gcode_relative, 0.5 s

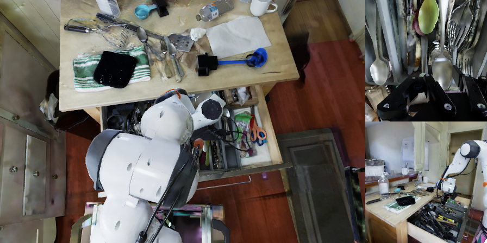R 471 -207 -111, 23 2 -97, -9 100 0, 40. Camera 123 -124 933, 31 0 -95, 2 -100 0

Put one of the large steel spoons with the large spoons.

G91 G1 X-0.7 Y0.8 Z0.0 A0.0 B0.0 C0.0 S5.7
